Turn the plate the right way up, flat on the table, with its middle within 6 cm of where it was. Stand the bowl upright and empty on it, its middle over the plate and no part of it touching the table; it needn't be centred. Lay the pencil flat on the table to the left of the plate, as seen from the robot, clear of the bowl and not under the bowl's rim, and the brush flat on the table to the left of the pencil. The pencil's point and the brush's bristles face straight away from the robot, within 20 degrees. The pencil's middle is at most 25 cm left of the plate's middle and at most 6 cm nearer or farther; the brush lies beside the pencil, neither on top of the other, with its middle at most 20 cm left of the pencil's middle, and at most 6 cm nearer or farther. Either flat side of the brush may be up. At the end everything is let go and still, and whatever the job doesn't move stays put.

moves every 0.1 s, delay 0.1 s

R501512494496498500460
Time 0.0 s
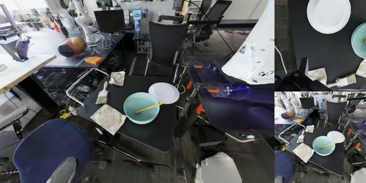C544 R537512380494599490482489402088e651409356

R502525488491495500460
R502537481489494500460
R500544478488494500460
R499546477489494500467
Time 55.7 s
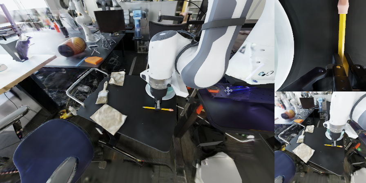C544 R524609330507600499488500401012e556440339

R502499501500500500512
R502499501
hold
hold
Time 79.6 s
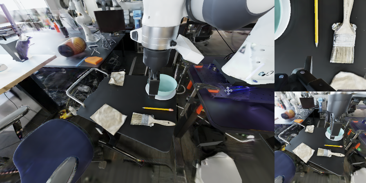C544 R513569323500600500488500401078e584415339

done
